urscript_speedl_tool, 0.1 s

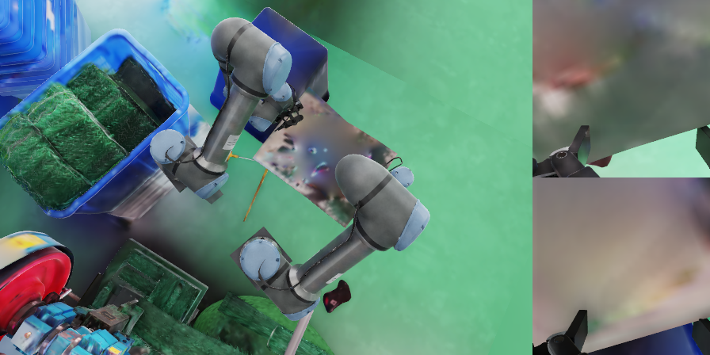R 98 1437 593, 15 99 7, -88 17 -44, 87. L 424 1439 225, -16 98 -8, 88 17 45, 88. Camera 1959, 0 98 21, 100 0 0

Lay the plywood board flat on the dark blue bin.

speedl(in_tool([-0.175, -0.033, -0.052, 0.01, 0.04, 0.03]), a=5) # right
rq_move(1) # right
speedl(in_tool([0.174, 0.002, -0.044, 0.03, 0.03, 0.05]), a=5) # left
rq_move(0) # left
